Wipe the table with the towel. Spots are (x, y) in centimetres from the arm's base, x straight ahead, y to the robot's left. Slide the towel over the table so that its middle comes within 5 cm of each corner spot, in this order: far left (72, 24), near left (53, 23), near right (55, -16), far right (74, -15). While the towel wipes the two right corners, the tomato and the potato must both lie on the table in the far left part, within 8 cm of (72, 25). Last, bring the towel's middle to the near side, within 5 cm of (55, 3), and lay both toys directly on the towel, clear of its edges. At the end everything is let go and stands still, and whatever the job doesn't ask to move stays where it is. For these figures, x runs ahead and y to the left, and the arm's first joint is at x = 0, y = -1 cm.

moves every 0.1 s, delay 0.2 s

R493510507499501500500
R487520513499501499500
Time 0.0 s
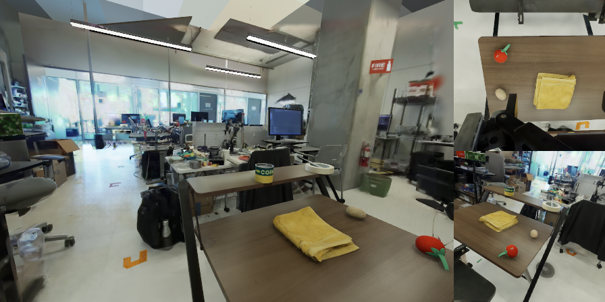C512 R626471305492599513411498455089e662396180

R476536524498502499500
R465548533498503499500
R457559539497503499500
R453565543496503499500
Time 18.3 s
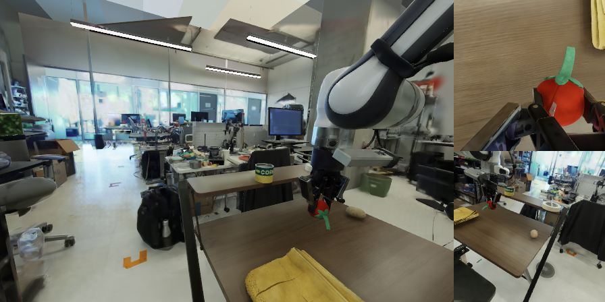C512 R564561352497600500404497471042e612426268

R423514519503493497490
R439529519503496497490
R452541518503499498490
R472549517503501498490
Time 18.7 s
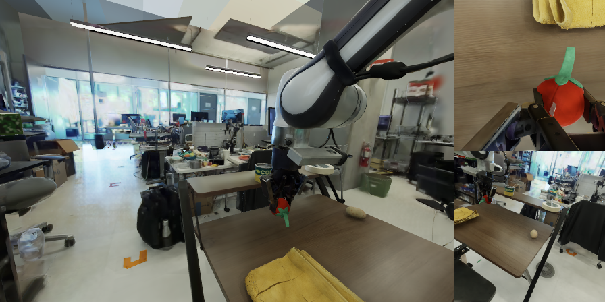C512 R539562354497600500408497461042e603438270

R485550515503502498490
R493542513503503498490
R496533512504503498490
R497520511504503498490
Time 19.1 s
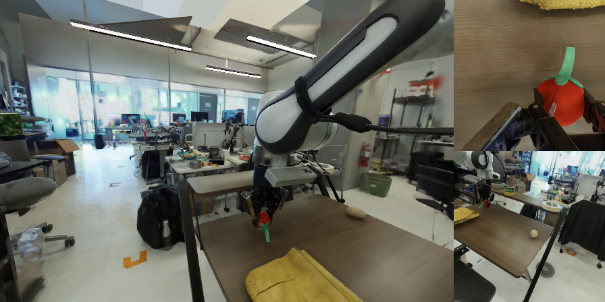C512 R530576355497600500409497459042e598453272

R497511511504502499490
R498504510504502499490
R499500509504502499490
R500500508504502498490
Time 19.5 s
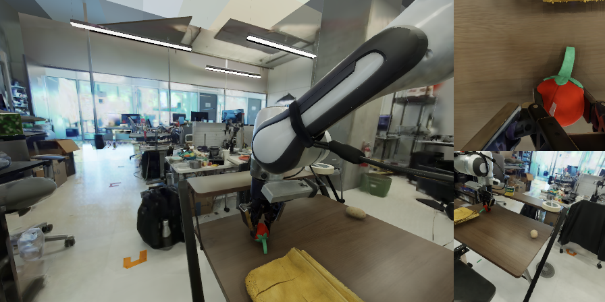C512 R530583356497600500409497459042e597461273

R500500507504502498490
R501501507503502498531
R500501505503502499531
R500501503502501499531
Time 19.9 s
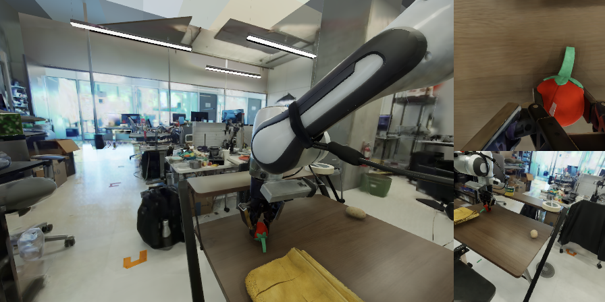C512 R529583357498600501408498460042e597462273

R499501502501501500525
R499500501501500500515
R498500501501500500506
hold
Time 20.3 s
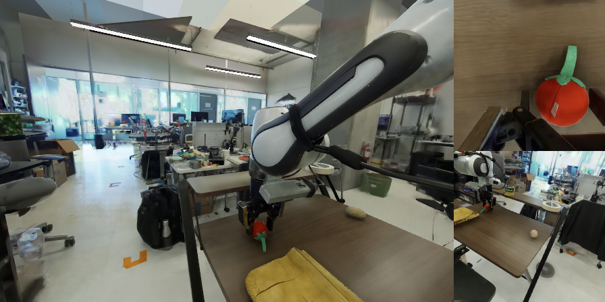C512 R530583358499600503408500461070e597462273

hold
hold
hold
hold
